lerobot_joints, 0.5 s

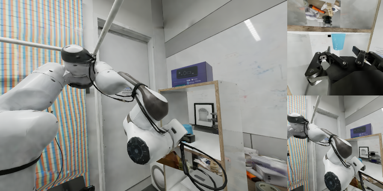R joints 56 40 -78 -146 146 96 -135, 609 -105 57, 94 31 -18, -31 95 1, 88. Camera 153 -453 247, 56 83 4, 83 -56 -7
{"j1.pos": 56.3, "j2.pos": 40.0, "j3.pos": -78.1, "j4.pos": -145.6, "j5.pos": 146.0, "j6.pos": 96.4, "j7.pos": -135.5, "grip.pos": 100}

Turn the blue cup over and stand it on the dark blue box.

{"j1.pos": 47.6, "j2.pos": 42.5, "j3.pos": -66.5, "j4.pos": -135.9, "j5.pos": 152.1, "j6.pos": 99.0, "j7.pos": -136.6, "grip.pos": 100}
